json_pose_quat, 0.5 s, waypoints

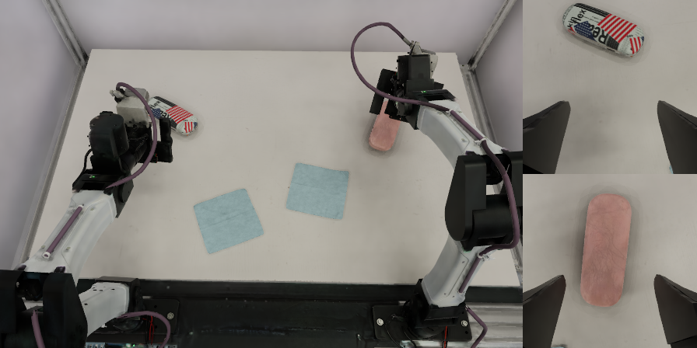R 473 -289 118, 70 -18 -69, -27 -96 -2, 84. L 356 285 155, 89 -9 -45, -10 -99 0, 85. Camera -176 17 938, 49 2 -87, 3 -100 -1
{"right": {"position": [0.473, -0.289, 0.118], "rotation": [0.046, 0.911, -0.128, 0.390], "gripper": 0.084}, "left": {"position": [0.356, 0.285, 0.155], "rotation": [0.027, 0.850, -0.044, 0.524], "gripper": 0.085}}

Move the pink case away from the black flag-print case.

{"right": {"position": [0.410, -0.276, 0.148], "rotation": [0.000, 0.880, -0.028, 0.474], "gripper": 0.085}}
